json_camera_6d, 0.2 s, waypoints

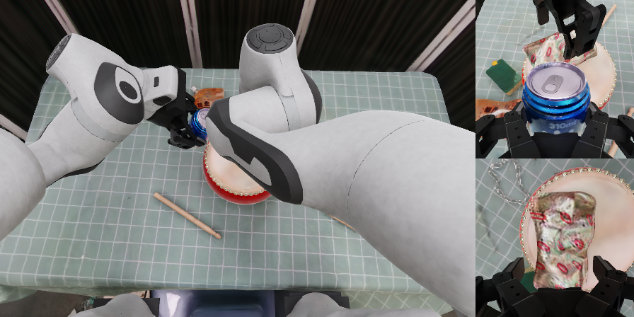R 46 -66 733, 0 34 94, -82 53 -19, 85. L -90 -72 699, 57 28 78, 5 93 -37, 62. Camera 854, 1 -36 -93
{"right": {"position": [0.046, -0.066, 0.733], "rotation": [0.569, 0.774, -0.278, -0.822, 0.534, -0.195], "gripper": 0.085}, "left": {"position": [-0.090, -0.072, 0.699], "rotation": [0.823, -0.251, -0.510, 0.051, 0.927, -0.372], "gripper": 0.062}}

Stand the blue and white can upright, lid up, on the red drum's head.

{"right": {"position": [0.053, -0.058, 0.693], "rotation": [0.731, 0.652, -0.202, -0.682, 0.681, -0.266], "gripper": 0.082}, "left": {"position": [-0.084, -0.058, 0.679], "rotation": [0.752, -0.335, -0.568, 0.139, 0.922, -0.360], "gripper": 0.022}}
